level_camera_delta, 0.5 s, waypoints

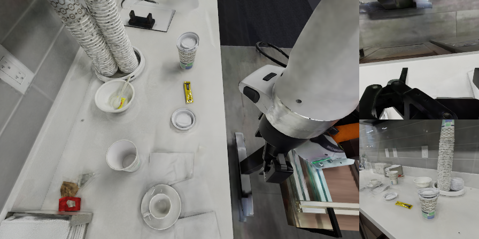R 189 386 103, 11 99 -10, -16 -8 -98, 88. Camera 584, -1 89 45, 100 1 0

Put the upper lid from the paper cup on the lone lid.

R480480571504511498455
